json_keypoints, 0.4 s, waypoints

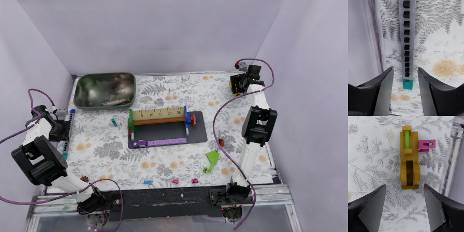R 582 -438 77, 69 3 -72, 17 -98 12, 62. L 305 522 53, 25 15 -96, 4 -99 -14, 38. Camera -81 -27 966, 48 -3 -88, -4 -100 1
{"right": {"points": [498.6, -442.1, 163.1, 574.5, -397.8, 71.6, 588.7, -478.2, 81.5]}, "left": {"points": [274.3, 504.8, 167.3, 306.2, 493.5, 48.5, 303.6, 551.3, 56.7]}}

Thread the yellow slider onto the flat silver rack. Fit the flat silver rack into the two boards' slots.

{"right": {"points": [513.6, -453.0, 144.6, 590.6, -405.4, 55.5, 607.0, -486.2, 65.2]}, "left": {"points": [274.5, 504.9, 167.4, 306.4, 494.0, 48.6, 303.8, 551.1, 56.7]}}
